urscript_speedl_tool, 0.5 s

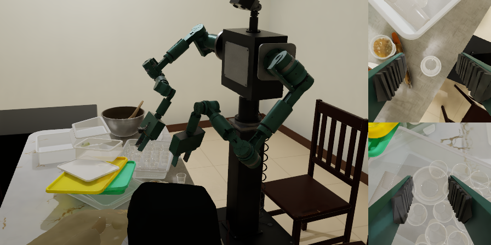R -215 773 1785, -52 83 -19, -36 -1 93, 41. L -18 779 1635, -26 93 27, 73 0 68, 62. Camera 888, 0 34 94, 100 0 0

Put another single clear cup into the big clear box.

speedl(in_tool([0.026, -0.042, 0.030, 0.04, 0.00, -0.06]), a=5) # right
rq_move(128) # right
speedl(in_tool([-0.019, 0.003, 0.016, 0.02, -0.01, -0.04]), a=5) # left
rq_move(58) # left
